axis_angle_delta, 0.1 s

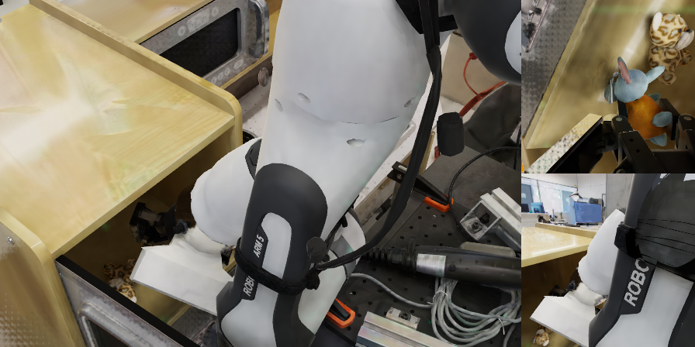R 502 250 295, 58 5 -81, 67 53 52, 36. Camera 34 556 991, 48 -51 -71, -73 -68 0

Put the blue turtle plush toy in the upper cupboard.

position: 0.1 -0.1 -0.6; rotation: 0.46 -0.47 -0.75 1.3; gripper: 7.0
